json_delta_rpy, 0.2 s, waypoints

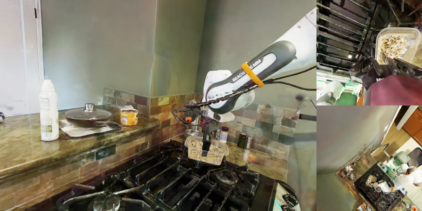R 484 -173 114, 3 -9 -100, 38 -92 10, 34. Camera 232 491 436, 61 -77 -20, -77 -64 9

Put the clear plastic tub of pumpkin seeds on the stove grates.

{"arm": {"position": {"x": -1.8, "y": 2.6, "z": 38.4}, "rotation": {"roll": 0.2, "pitch": -0.2, "yaw": 0.2}, "grip": 0.53}}
